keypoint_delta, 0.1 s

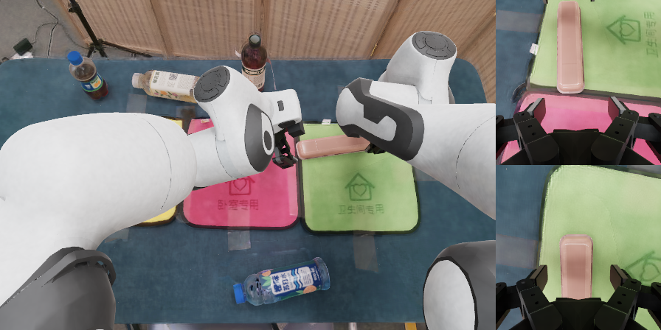R 300 767 375, 0 100 0, 16 0 -99, 74. L 108 746 337, 49 87 8, 13 1 -99, 74. Camera 836, 1 93 36, 100 -1 0

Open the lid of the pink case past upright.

R501504502500500500501499500 L508522508515492502511493502
